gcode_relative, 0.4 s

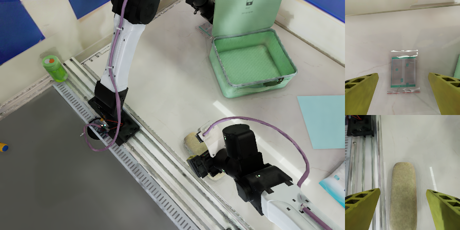R 115 5 63, 9 62 -78, 99 -15 -1, 83. L 550 353 66, 59 -7 -80, -11 -99 1, 90. Camera -89 -55 692, 31 30 -90, 71 -70 1

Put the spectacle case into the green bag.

T1 G91 G1 X-1.0 Y0.4 Z-31.9 A-0.1 B0.1 C0.3 S83.4
T2 G91 G1 X-1.1 Y0.2 Z-37.5 A0.0 B0.1 C0.0 S89.4
